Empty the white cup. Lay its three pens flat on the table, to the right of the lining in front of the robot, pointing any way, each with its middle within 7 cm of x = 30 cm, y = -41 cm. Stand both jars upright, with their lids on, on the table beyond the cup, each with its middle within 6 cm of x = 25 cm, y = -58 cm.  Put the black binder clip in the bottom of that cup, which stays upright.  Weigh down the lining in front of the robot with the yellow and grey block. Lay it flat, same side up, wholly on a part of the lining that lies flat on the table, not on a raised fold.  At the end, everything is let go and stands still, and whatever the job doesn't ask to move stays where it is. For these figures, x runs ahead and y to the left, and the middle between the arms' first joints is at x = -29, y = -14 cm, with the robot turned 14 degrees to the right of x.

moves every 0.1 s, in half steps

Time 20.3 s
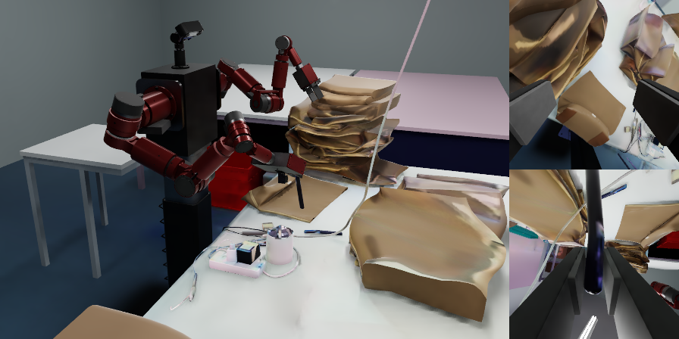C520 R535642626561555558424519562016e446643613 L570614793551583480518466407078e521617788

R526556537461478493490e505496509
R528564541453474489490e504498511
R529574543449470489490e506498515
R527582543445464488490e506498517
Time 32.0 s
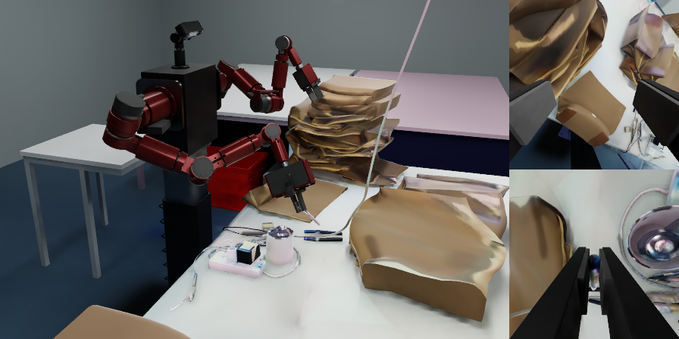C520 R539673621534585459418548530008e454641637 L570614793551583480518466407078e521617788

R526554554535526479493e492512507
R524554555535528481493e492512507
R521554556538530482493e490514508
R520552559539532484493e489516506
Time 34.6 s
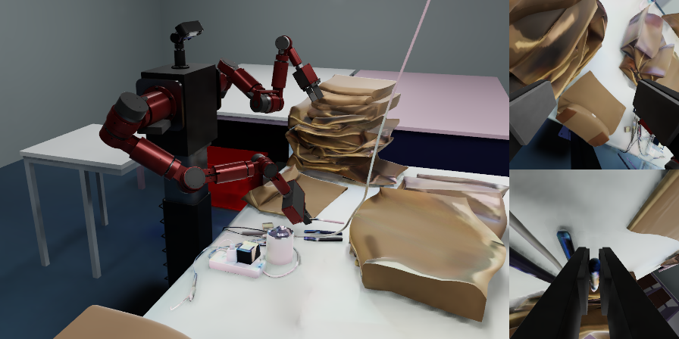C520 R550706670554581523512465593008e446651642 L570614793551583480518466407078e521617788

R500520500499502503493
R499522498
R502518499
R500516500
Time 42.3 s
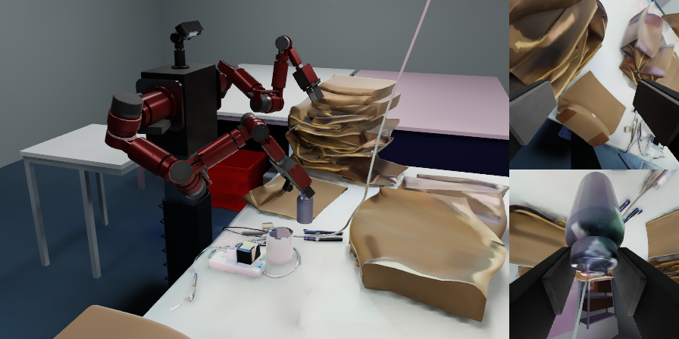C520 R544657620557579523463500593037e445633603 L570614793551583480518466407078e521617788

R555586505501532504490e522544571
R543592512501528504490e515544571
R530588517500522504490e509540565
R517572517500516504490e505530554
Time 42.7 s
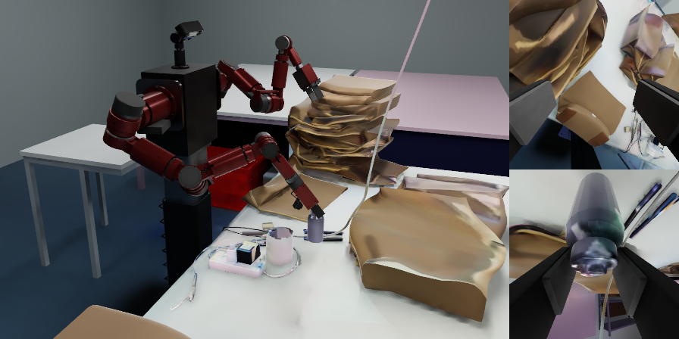C520 R552675621558581511482500598037e448641616 L570614793551583480518466407078e521617788

R507544514501508502490e502520533
R501518508e499510513
R500504504
hold
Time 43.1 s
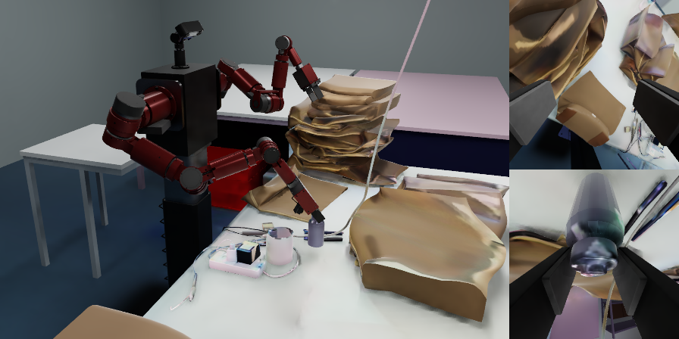C520 R553679622558581510484500599037e448643620 L570614793551583480518466407078e521617788

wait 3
R500512500
R500524500
R497528499
R498528501
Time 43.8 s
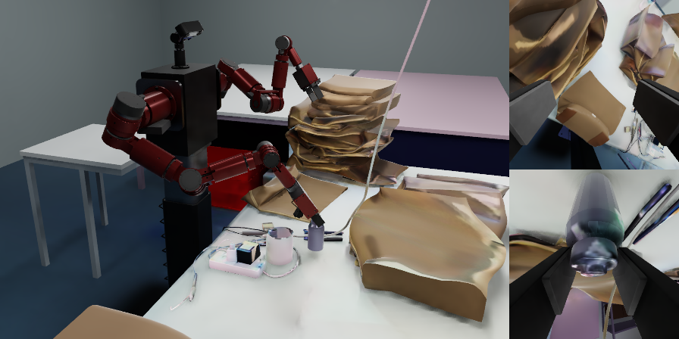C520 R553682622558581510484499599037e447645620 L570614793551583480518466407078e521617788

R498528501498502501490
R498526501
R498526501
R500528500
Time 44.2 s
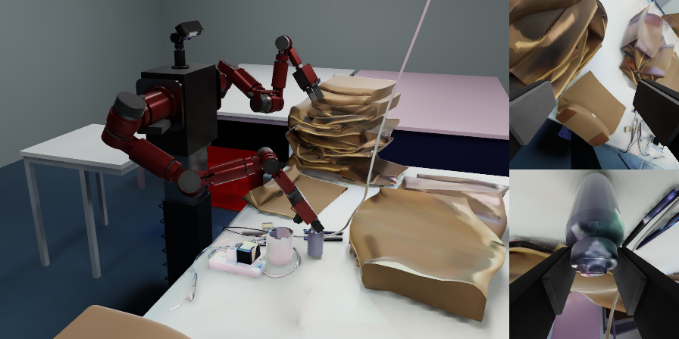C520 R553688622558581509485500599037e446646621 L570614793551583480518466407078e521617788

R500522500
R498514501
R498506501500500500514
R500502500500500500513
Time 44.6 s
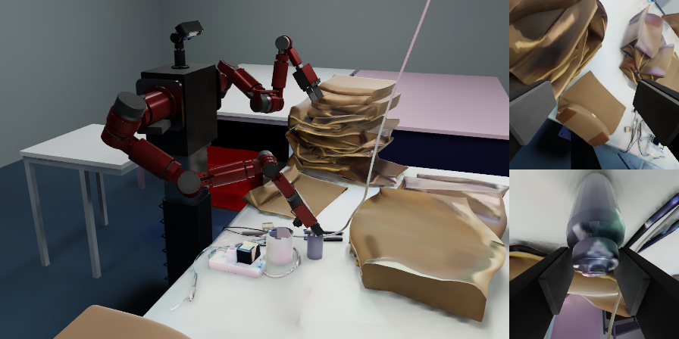C520 R553691622558581509485500599045e446647622 L570614793551583480518466407078e521617788

R500502500500500500509
hold
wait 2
R500478500
R500456500
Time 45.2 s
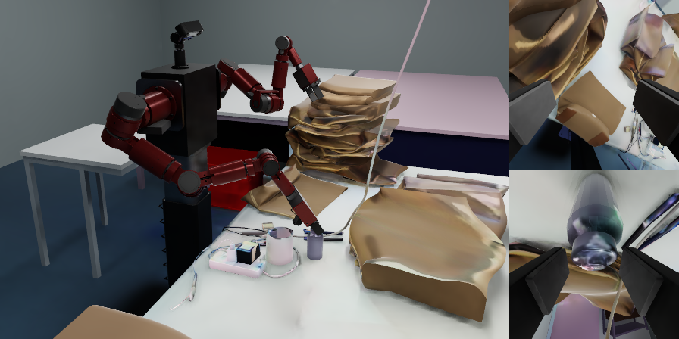C520 R552688622558581509485500599050e446647621 L570614793551583480518466407078e521617788

R499444498
R495440498500500496500
R478432498501500487500
R464428494504500482500
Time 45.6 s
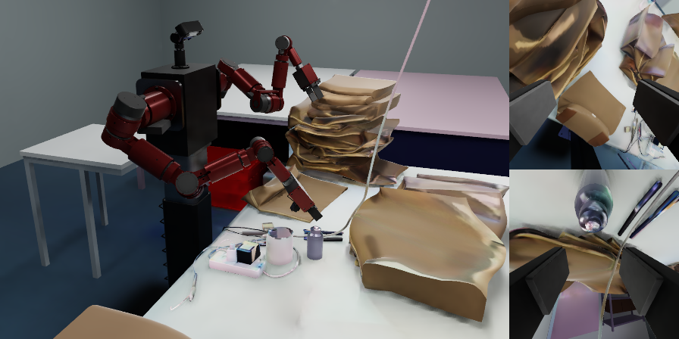C520 R549674622563577510484500599050e444647618 L570614793551583480518466407078e521617788

R461440493505500483500
R468448495503502484500
R482472496501502491500e486516503
R495496498
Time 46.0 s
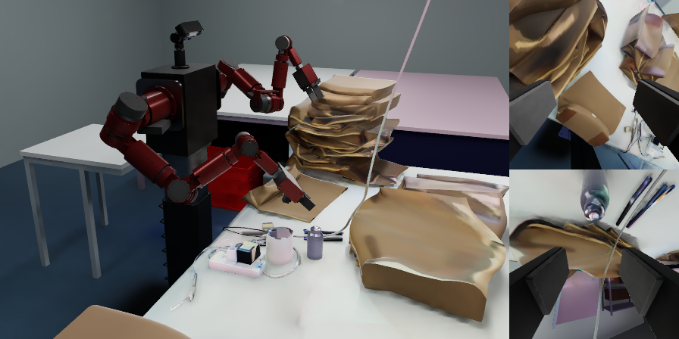C520 R544666621569571510485500599050e438652616 L570614793551583480518466407078e521617788

hold
hold
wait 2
R488508502e491510503
R462528506500496500500e466534512
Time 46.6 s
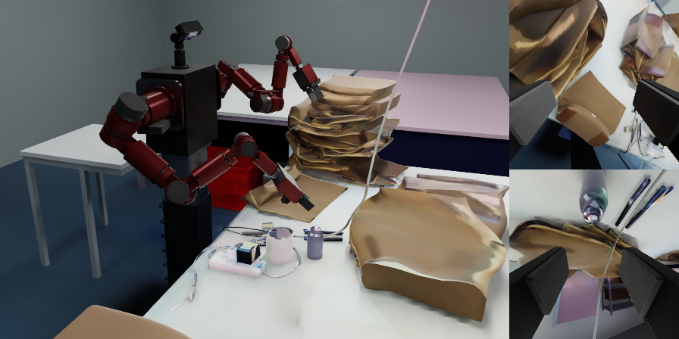C520 R542667622569571511484500599050e436655618 L570614793551583480518466407078e521617788

R427552505502494499500e436560523
R402564500e410572533
R391564489e401568537
R400554483501504502500e410552533
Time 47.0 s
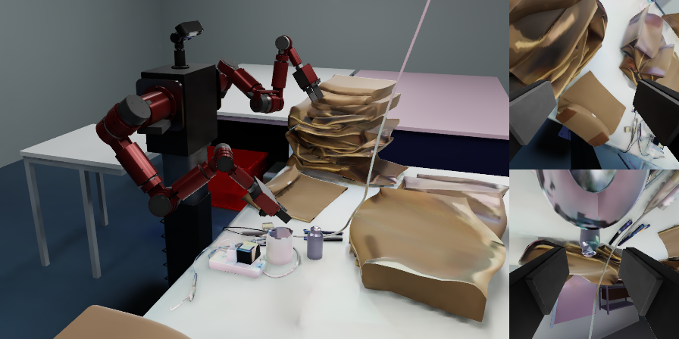C520 R523678620570571512483500599050e421667623 L570614793551583480518466407078e521617788

R431534487e438532523
R471516496e474512510
R496504500
hold
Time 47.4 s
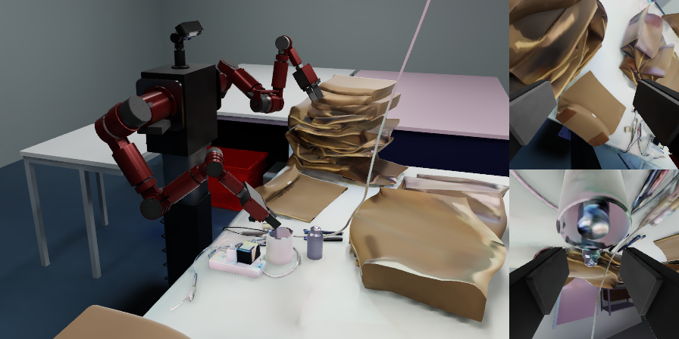C520 R517682619569571511484500599050e414670626 L570614793551583480518466407078e521617788

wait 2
R500512500499500498494
R500524500501502497494
R497520499
R498518501
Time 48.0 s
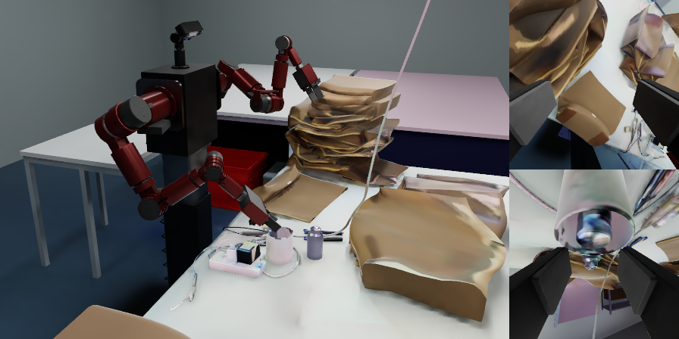C520 R517685619570570511485500599045e412671627 L570614793551583480518466407078e521617788

R500524500
R500518500
R498512501
R500512500
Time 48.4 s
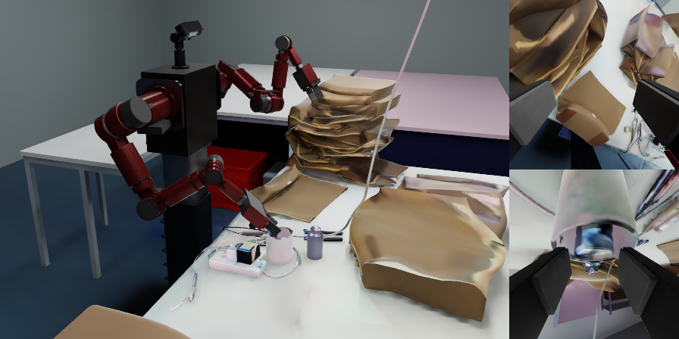C520 R517688619570570511485500599045e410671628 L570614793551583480518466407078e521617788

R500510500500500500460
R498504501500500500460
R498502501500500500470
R500500500500500500470
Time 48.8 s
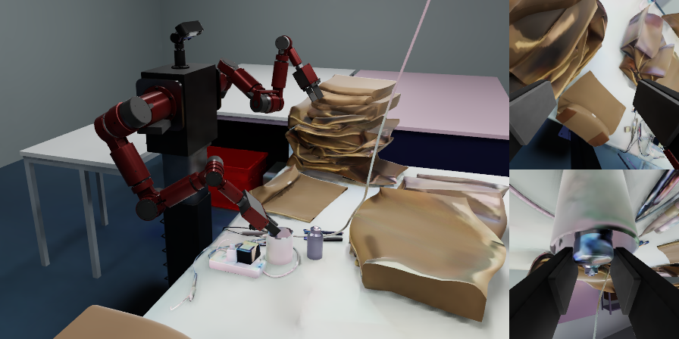C520 R517689619571570511485500599032e410672628 L570614793551583480518466407078e521617788

R500500500500500500470
R502482499
R504464500
R509454501
R506452500
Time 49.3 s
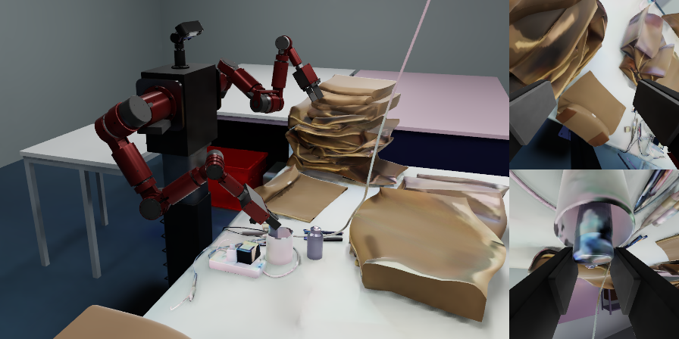C520 R517682619570570511485500599032e414670626 L570614793551583480518466407078e521617788

R504432500
R504416499
R511402496
R515396494499504498490
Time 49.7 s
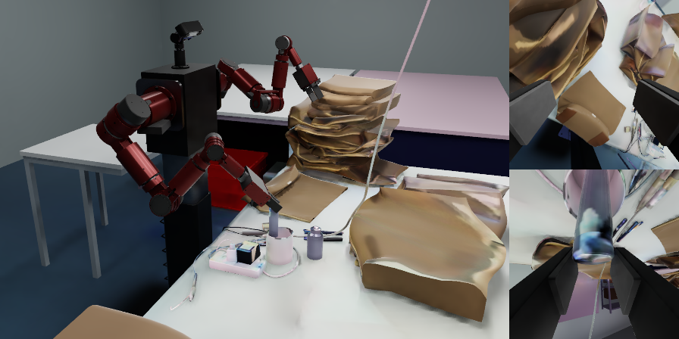C520 R518665619570571511486499599032e424665622 L570614793551583480518466407078e521617788

R528412490499510498490
R540432487499514498490
R525464493499508498490
R508486499
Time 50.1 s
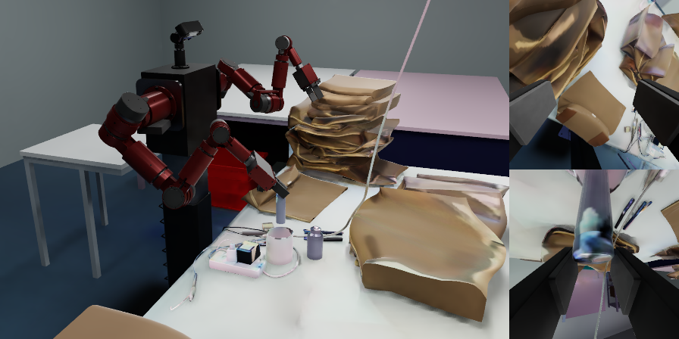C520 R523654617571570506492500600032e434658621 L570614793551583480518466407078e521617788

hold
hold
R507500495500502500490e503498503
R526504478503508497490e509498512
R548510461506514493490e515498524
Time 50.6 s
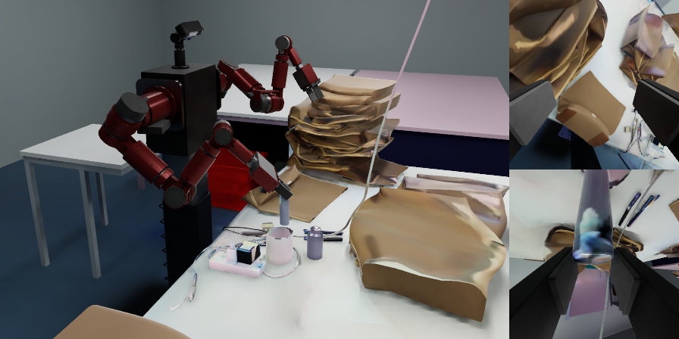C520 R527655613572569503497499600032e435658623 L570614793551583480518466407078e521617788

R559522451506518493490e521496535
R566540448505520496490e527496543
R566560454504518499490e529494549
R562576471503512501490e528492552
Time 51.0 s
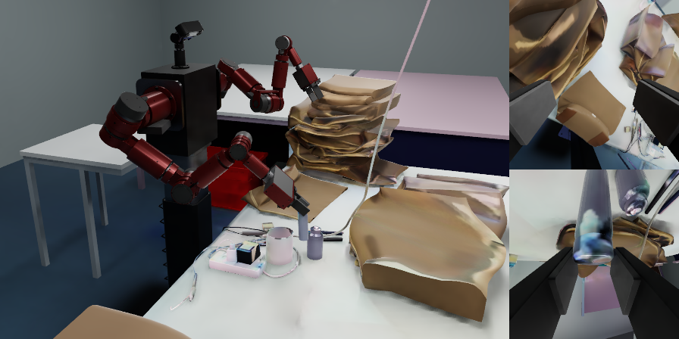C520 R541665602574567495510496599032e440657632 L570614793551583480518466407078e521617788

R555586493500508506490e526490552
R547586512498502507490e522488549
R538578527496496508490e518490542
R526564531498496507490e512492534
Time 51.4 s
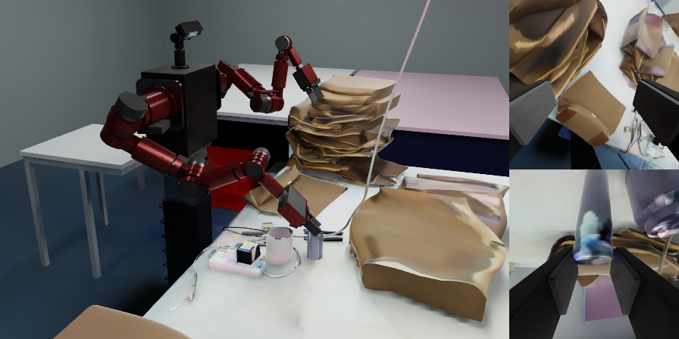C520 R550682604571570492512499599032e444655641 L570614793551583480518466407078e521617788

R518536525499496503490e508496521
R507512512e503498508
hold
hold
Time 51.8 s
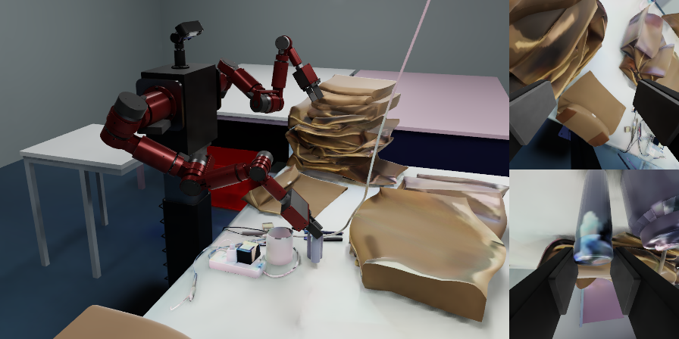C520 R551685606570571493510500599032e445655643 L570614793551583480518466407078e521617788

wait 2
R500512500
R502522499
R500520500
R497514499
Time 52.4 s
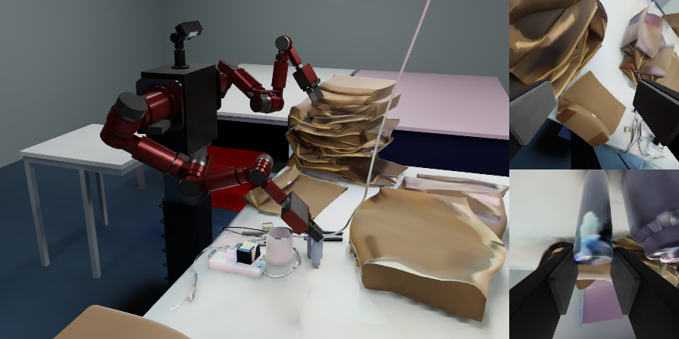C520 R552688606571571493510500599032e444656643 L570614793551583480518466407078e521617788

R499514498
R500510500501502502514
R500502500501502502513
R500500500500500500509
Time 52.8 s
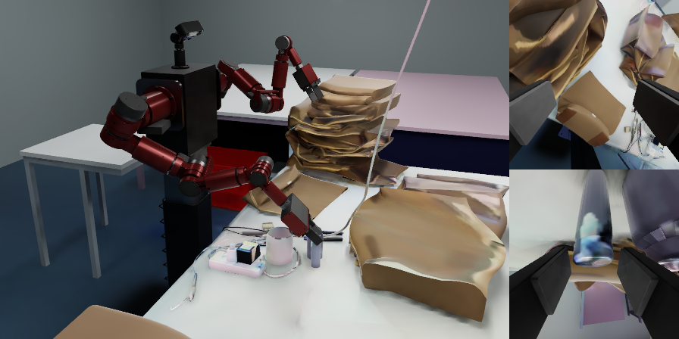C520 R552690606570571493511500599045e444656643 L570614793551583480518466407078e521617788

hold
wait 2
R500482500
R500462500
R503450501
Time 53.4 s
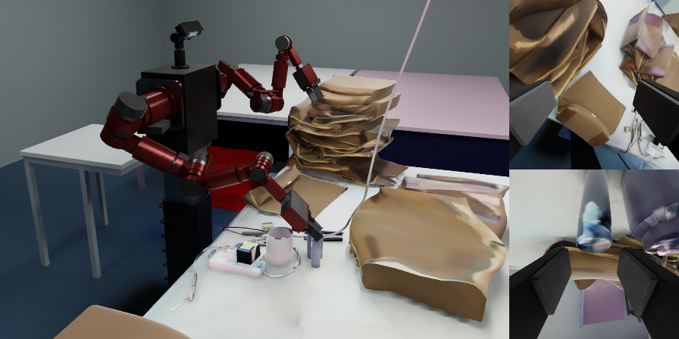C520 R551685606570571493511500599045e445655643 L570614793551583480518466407078e521617788

R503448501
R502470499
R502490499
hold
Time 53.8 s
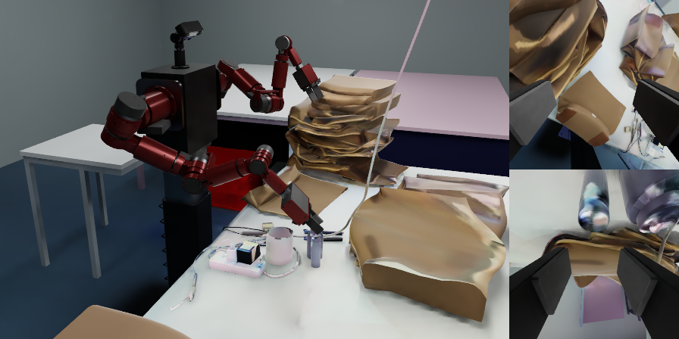C520 R551680606570571493511500599045e447653643 L570614793551583480518466407078e521617788

hold
R501498504e500500500
R503494514498496501500e501498497
R505490526497490503500e504496492
R505486537496484506500e504492488
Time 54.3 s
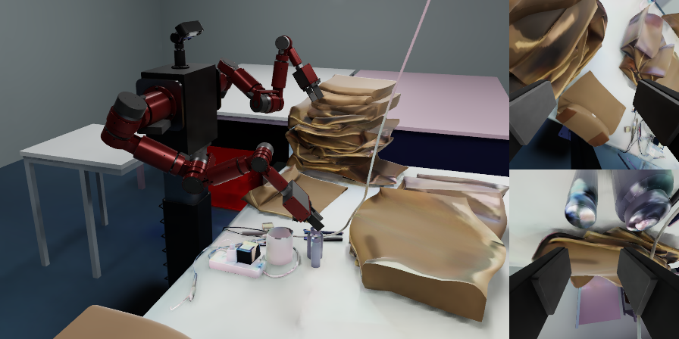C520 R552678610569572496505501600045e447653642 L570614793551583480518466407078e521617788

R505484547492480507500e505490485
R501486559491476510500e505490485
R494492566488474513500e506488483
R488498571487470516500e506486481
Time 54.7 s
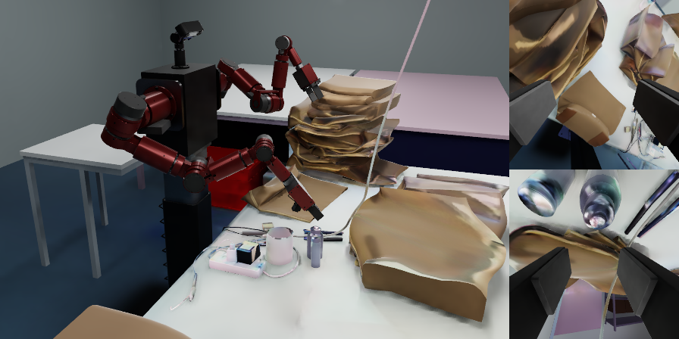C520 R551676624563578503486508599045e448650638 L570614793551583480518466407078e521617788

R476510573484468521500e508484480
R464520571482468526500e508484482
R452532567481468528500e508482482
R442540557478468532500e506484483
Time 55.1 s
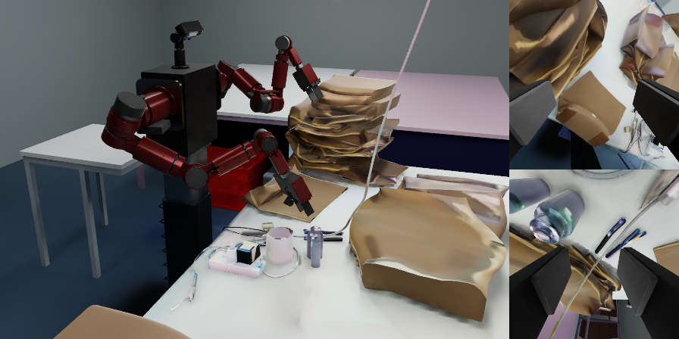C520 R542682640544590505460514591045e450647635 L570614793551583480518466407078e521617788

R429550545475470535500e507482485
R419554530475472537500e505484485
R410556516475474541500e506484487
R407554502473476542500e507484489
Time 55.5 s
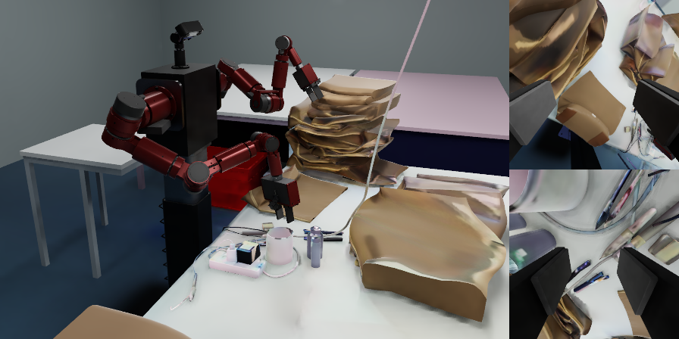C520 R524694646515599494438514577045e451643632 L570614793551583480518466407078e521617788

R404550488472478540500e505488490
R404544478472482540500e503490490
R408538470474486539500e504490494
R415528465477488536500e502492495
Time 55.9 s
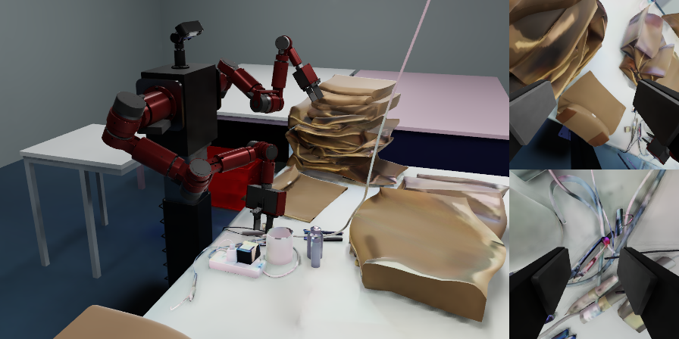C520 R503703641487596475426507566045e452641630 L570614793551583480518466407078e521617788

R424520466478490532500e502494495
R435514468481492528500e503494497
R448510470485496523500e501496497
R464504477488498515500e500498496
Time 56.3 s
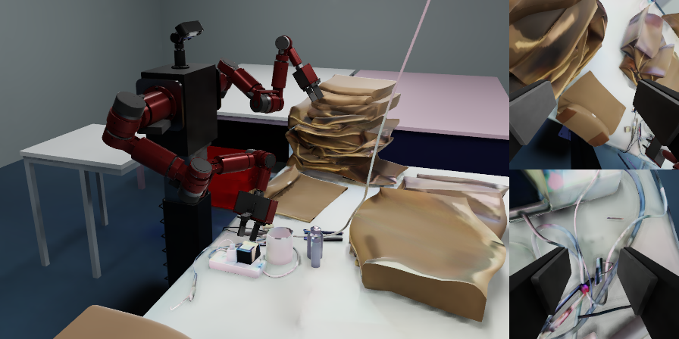C520 R490705635471588463422501562045e452640630 L570614793551583480518466407078e521617788

R479502489495498508500e501498497
R492500496e500500500
R499500498
hold
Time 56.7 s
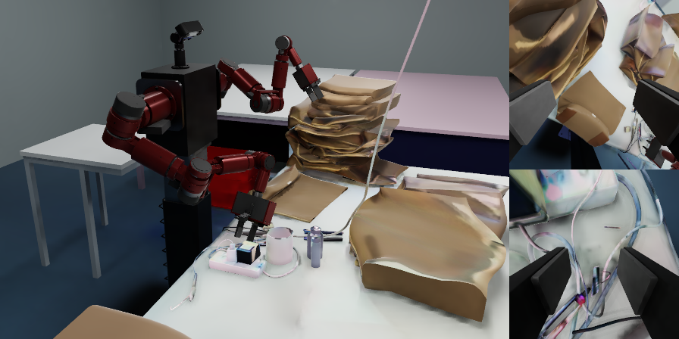C520 R489705634469587461421500562045e452640629 L570614793551583480518466407078e521617788

hold
hold
R499510503500500500477
R500520504498500501477
R500522504498502501491
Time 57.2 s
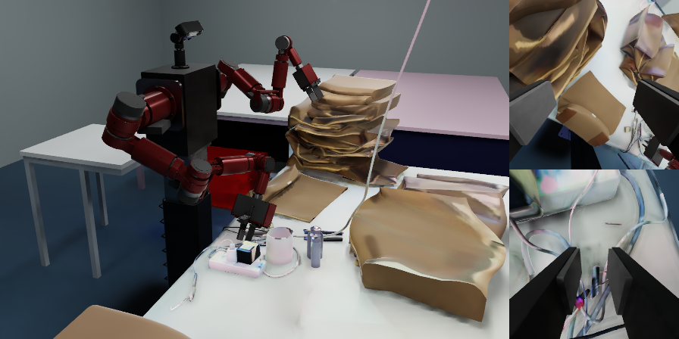C520 R489708634469586461422500562025e452641630 L570614793551583480518466407078e521617788

R500522504
R499522503
R499522503e492516520
R499516503e492516518
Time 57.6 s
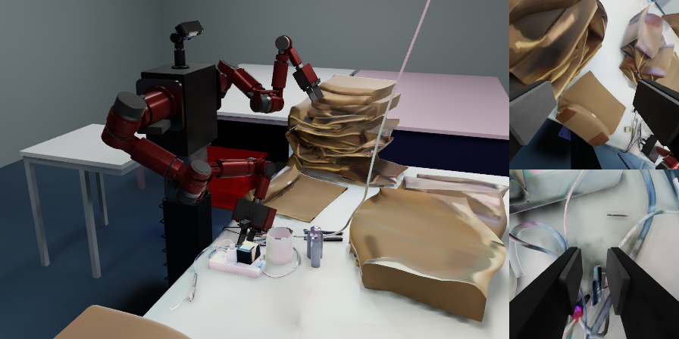C520 R489712635469586460422501563023e451643634 L570614793551583480518466407078e521617788

R496512506
R500506500501500502485
R500502500501500502485
hold
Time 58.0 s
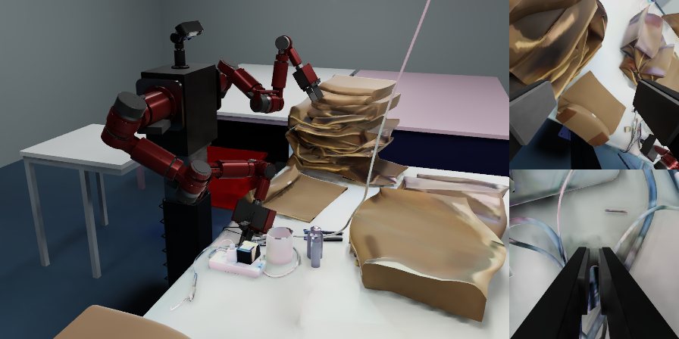C520 R488714635468586461422499563008e451643635 L570614793551583480518466407078e521617788

hold
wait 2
R500474500
R502450499
R514434493503494497500
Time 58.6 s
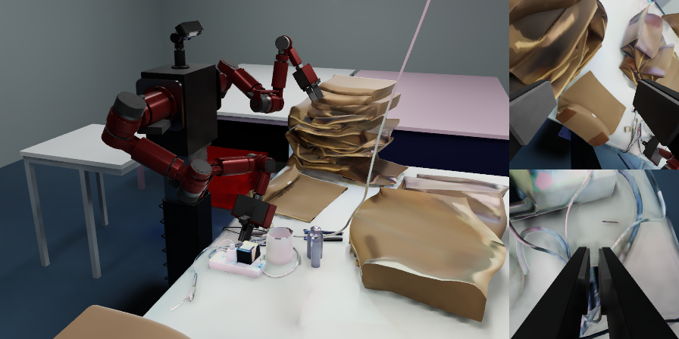C520 R489706635468586461421499562008e452641633 L570614793551583480518466407078e521617788

R523426487504488499500
R534414481506480500500e515472484
R543404478508476499500e518466485
R546404479510476498500
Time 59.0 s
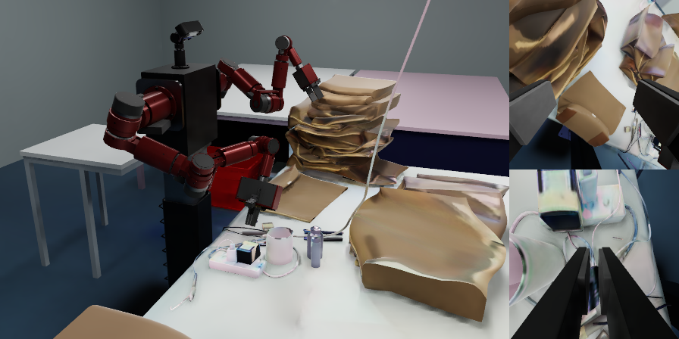C520 R496688631474588461413496548008e455635629 L570614793551583480518466407078e521617788

R547402476508474497500
R540414477506478498500
R534428481506484498500
R517460489504492499500e506498515
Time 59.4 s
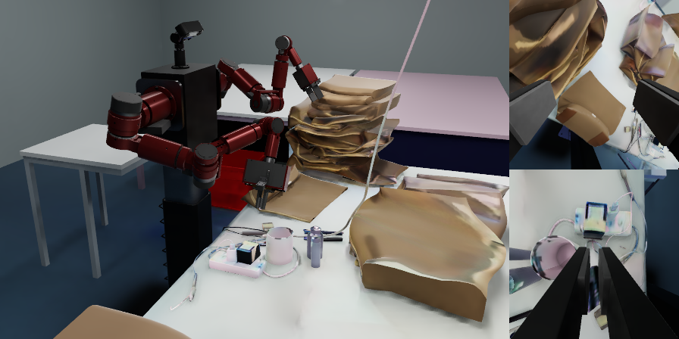C520 R503671626481590461406495535008e459627627 L570614793551583480518466407078e521617788

R503492503
hold
hold
hold
R502502499e500500500
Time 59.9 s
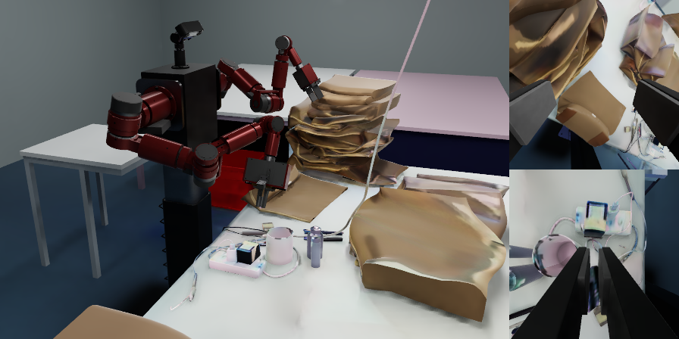C520 R504671627481591462406495535008e459627628 L570614793551583480518466407078e521617788

R506504500504494500500e500502500
R510506498507488502500e498506501
R513508500511484500500e497508499
R517510500513478501500e495510498
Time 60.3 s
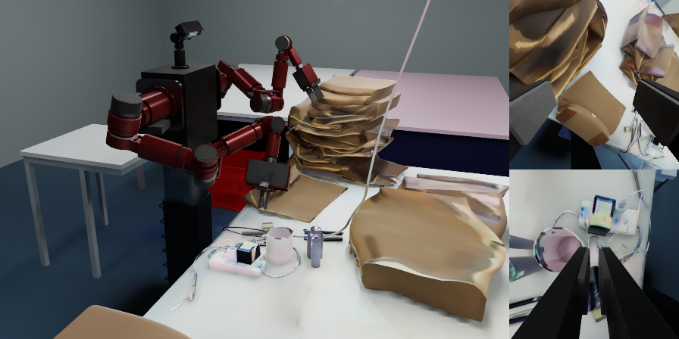C520 R506672627484593466403492524008e459628627 L570614793551583480518466407078e521617788

R520514497515474501500e496510500
R524516495515472501500e496512500
R526516495517468500500e496512500
R525516493516466498500e493514498
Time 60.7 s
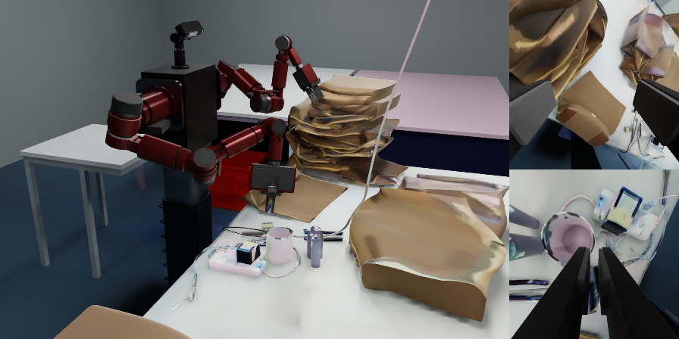C520 R512675625491596474400491499008e457631627 L570614793551583480518466407078e521617788

R524518491515466499500e493516498
R524520489515466499500e494514500
R523522487512464498500e494516500
R522522485510464498500e494516500
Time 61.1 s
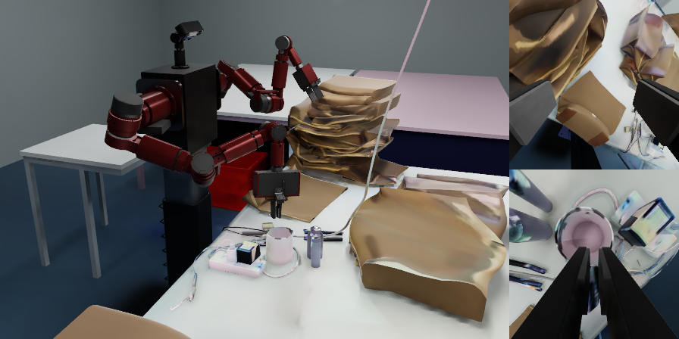C520 R517679623499598482405493471008e456634627 L570614793551583480518466407078e521617788

R520522484510466498500e494514500
R517520483509468497500e491516499
R513520484507470495500e491516499
R512520485503474497500e494514500
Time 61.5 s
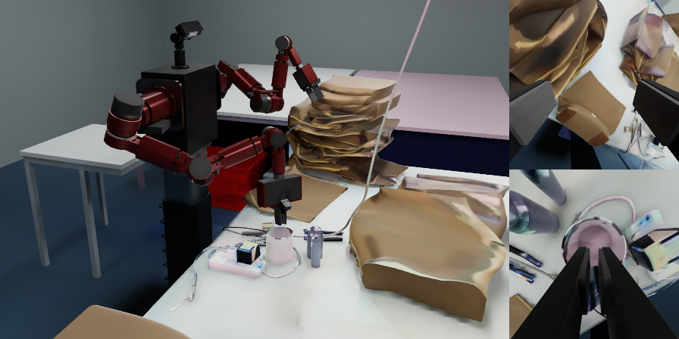C520 R521683619505599488415498448008e455637627 L570614793551583480518466407078e521617788

R508518486504478499500e496510501
R507514489504482499500e496508501
R506512493502486499500e498506501
R503508497500492500500e498504501
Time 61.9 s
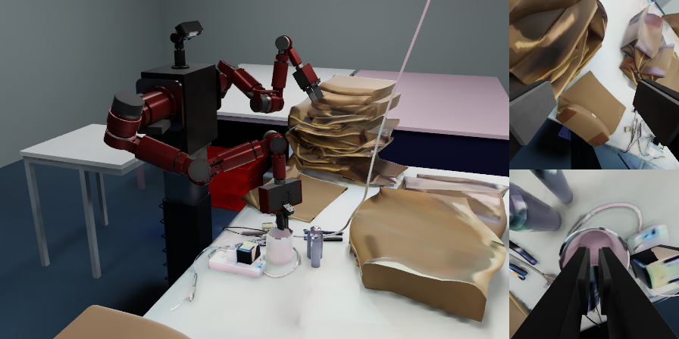C520 R523686617507599490422499438008e454639627 L570614793551583480518466407078e521617788

Re498502501
hold
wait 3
R500510500
R500522500
